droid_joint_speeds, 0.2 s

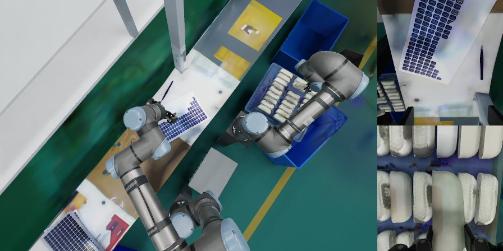R joints -188 -152 -93 -26 89 255, -222 -916 -263, -1 1 -100, 12 -99 -1, 39. L joints -109 -86 -105 -71 66 249, 378 -85 284, -1 -42 -91, 100 -1 -1, 88. Camera 159 39 1256, 9 -12 -99, -80 -60 0

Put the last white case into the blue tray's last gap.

[0.00, -0.02, 0.01, 0.01, -0.01, 0.03, 1.00, 0.00, 0.00, 0.00, 0.00, 0.00, 0.00, 0.00]
